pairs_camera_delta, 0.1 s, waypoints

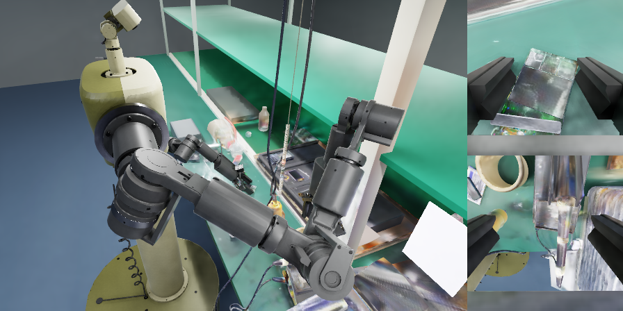R 217 195 737, -2 83 56, 35 53 -77, 78. L 73 139 1239, 69 59 41, 2 56 -83, 58. Camera 828, 0 -83 -56

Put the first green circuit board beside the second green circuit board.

L: rotation rx=+0.1 ry=+0.4 rz=+0.1 grip=+16
